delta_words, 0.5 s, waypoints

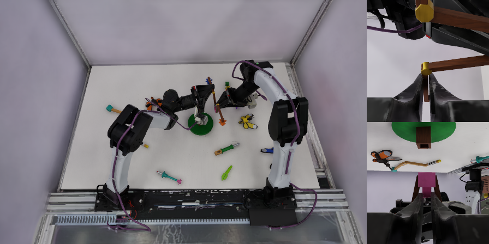R 130 823 524, -57 81 -14, 22 -1 -97, 11. L 97 760 573, 97 -14 20, 14 99 2, 7. Camera 968, -3 88 48, 100 3 0

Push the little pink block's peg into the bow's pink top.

R right 3 down 10 away 1 cw 1 close 11 L left 1 away 1 tipaway 0 close 7
